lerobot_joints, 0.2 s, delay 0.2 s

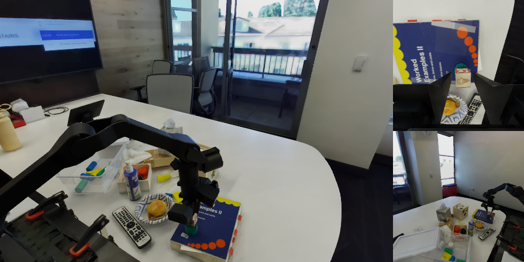R joints -34 149 116 -55 6 51, 396 -289 114, -4 -10 -99, -100 -8 5, 43. Camera -10 -533 640, 79 44 -43, 48 -87 -1
{"j1.pos": -34.0, "j2.pos": 149.3, "j3.pos": 115.7, "j4.pos": -55.0, "j5.pos": 6.3, "j6.pos": 51.1, "grip.pos": 50}

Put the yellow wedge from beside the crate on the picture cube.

{"j1.pos": -34.0, "j2.pos": 148.7, "j3.pos": 115.8, "j4.pos": -55.6, "j5.pos": 6.2, "j6.pos": 51.1, "grip.pos": 51}
